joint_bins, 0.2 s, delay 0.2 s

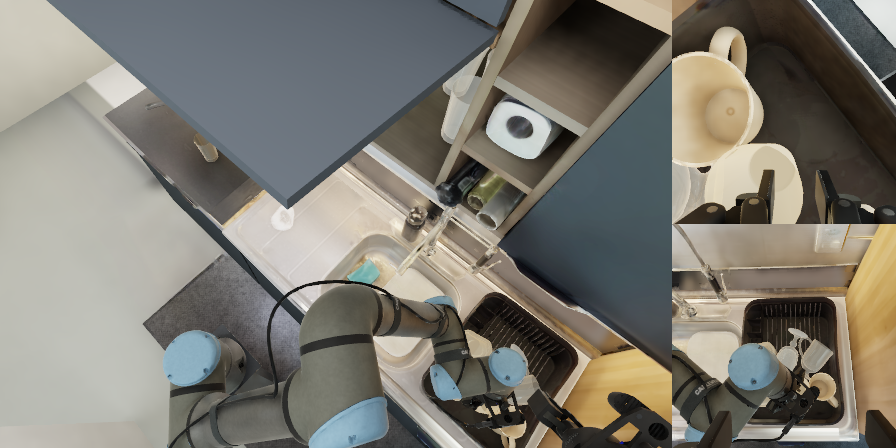R joints -73 -55 -112 -78 84 15, 375 -315 612, 46 2 -89, 0 -100 -1, 88. L joints -128 -136 -92 -38 77 90, 419 -316 122, -12 -23 -97, -79 62 -5, 31. Camera 133 -41 1290, 32 30 -90, 68 -73 0

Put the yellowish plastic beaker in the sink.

128 128 128 128 128 128 255 128 128 129 127 128 128 1
